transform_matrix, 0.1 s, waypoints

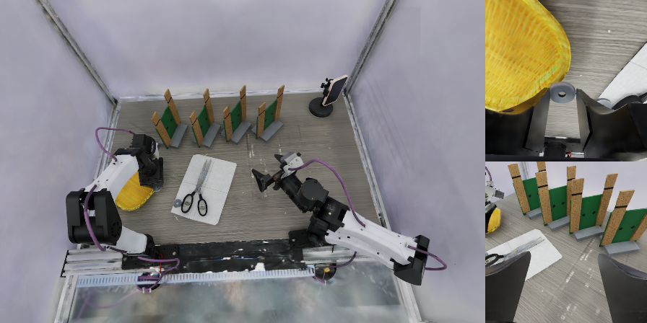R 208 -137 242, 86 50 1, 50 -86 0, 87. L 266 284 54, 19 3 -98, 1 -100 -3, 33. Camera -154 -35 977, 46 -3 -89, -11 -99 -2
right matrix: -0.008 0.505 0.863 0.208 -0.007 -0.863 0.505 -0.137 1.000 -0.002 0.011 0.242; gripper: 0.087
left matrix: 0.981 0.010 0.195 0.266 0.003 -0.999 0.034 0.284 0.195 -0.033 -0.980 0.054; gripper: 0.033

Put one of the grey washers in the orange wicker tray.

right matrix: -0.014 0.498 0.867 0.209 -0.007 -0.867 0.498 -0.138 1.000 0.000 0.016 0.241
left matrix: 0.942 -0.262 0.209 0.295 -0.257 -0.965 -0.050 0.323 0.215 -0.007 -0.977 0.062; gripper: 0.000
